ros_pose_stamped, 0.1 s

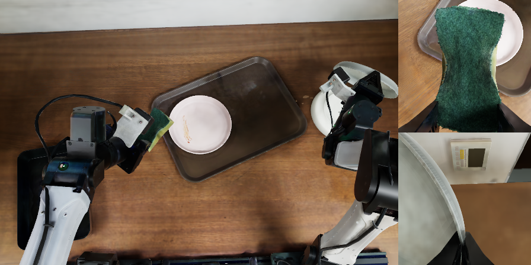R 451 -439 176, 80 -59 3, -4 1 100, 4. L 295 154 191, 49 -41 -77, -63 -77 1, 43. Camera 35 22 916, 35 -1 -94, -4 -100 -1
right_pose: {position: {x: 0.4505, y: -0.4392, z: 0.1762}, orientation: {x: 0.623, y: 0.308, z: 0.330, w: 0.639}}
right_gripper: {position: 0.0038}
left_pose: {position: {x: 0.2948, y: 0.1539, z: 0.1911}, orientation: {x: 0.886, y: -0.314, z: 0.318, w: 0.120}}
left_gripper: {position: 0.0433}

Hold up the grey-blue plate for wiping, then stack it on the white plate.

right_pose: {position: {x: 0.4484, y: -0.4371, z: 0.1514}, orientation: {x: 0.625, y: 0.322, z: 0.321, w: 0.634}}
right_gripper: {position: 0.0000}
left_gripper: {position: 0.0276}
